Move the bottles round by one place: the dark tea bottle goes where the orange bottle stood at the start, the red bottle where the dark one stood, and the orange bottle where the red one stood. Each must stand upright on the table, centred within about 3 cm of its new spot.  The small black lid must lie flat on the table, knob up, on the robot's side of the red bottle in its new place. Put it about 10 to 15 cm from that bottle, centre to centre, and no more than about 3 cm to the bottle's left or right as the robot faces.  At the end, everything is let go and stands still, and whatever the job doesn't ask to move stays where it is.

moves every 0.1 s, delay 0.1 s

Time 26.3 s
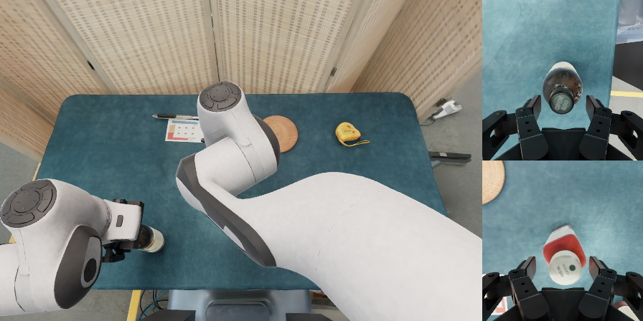C567 R487673316499600500497500400066e541557224 L425671272500600499500499400056e434556165

R499499497
R500498498
R500498499
hold
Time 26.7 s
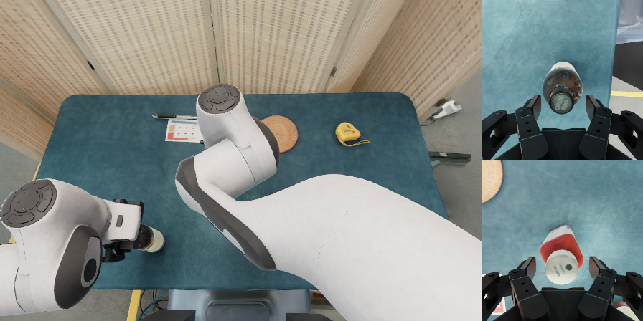C567 R487673315500600500498500400066e541557224 L425671272500600499500499400056e434556165

hold
hold
hold
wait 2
R502489501499500500519 L499489500500500500529
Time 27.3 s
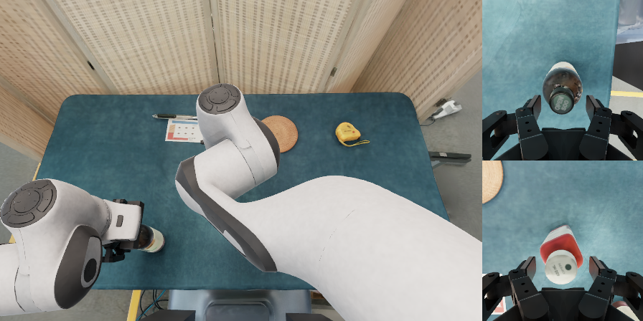C567 R487673315500600500498500400066e542556223 L426671272500600499500499400056e434557165

R505478501499500500519 L497479500500500500529
R521471504499491500518 L486463500500500500527
R537467506499482500506 L474450500501500500515
R560479510499472501500 L454449501
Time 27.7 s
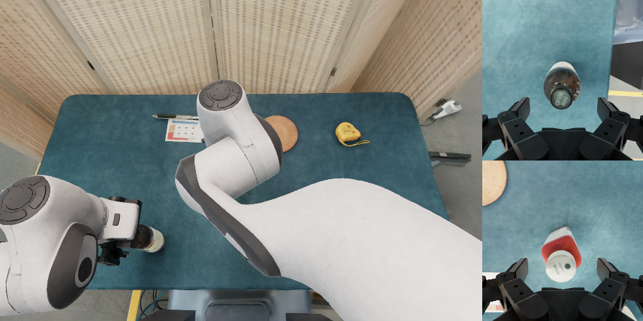C567 R491667316501600501504501400085e543555221 L424664272501600499499499400085e434558162

R577495511498465501500 L439453500
R586511507498461501500 L436465499
R587521503497459502500 L440475498
R584524498498460503500 L453485499
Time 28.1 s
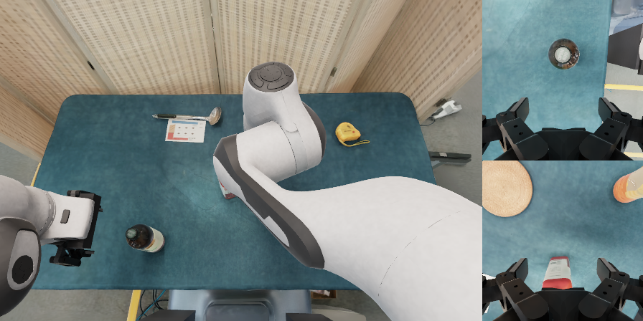C567 R517667321502600500541499409085e548554218 L408652272501600502499502400085e435560157

R580524495498462503500 L464490499
R579522491499472503500 L477495500497500501500
R578520488500481503500 L485498501496500501500
R577519483500489503500 L489500501496500501500
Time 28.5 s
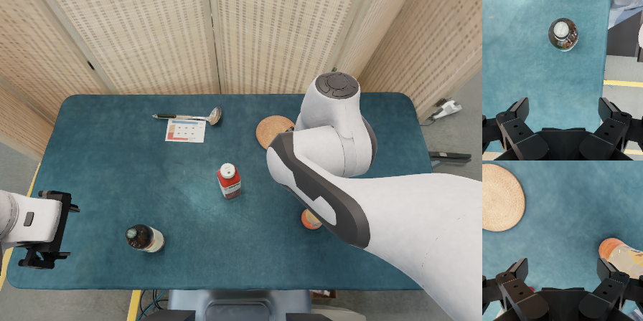C567 R544675321502600499568498426085e553553218 L402649271501600503500503400085e436560157

R577519479500494503500 L489500501496500501500
R576518474501496503500 L489501502496500501500
R576519471501498503500 L489501502496500501500
R574519466501498503500 L490501502497500501500
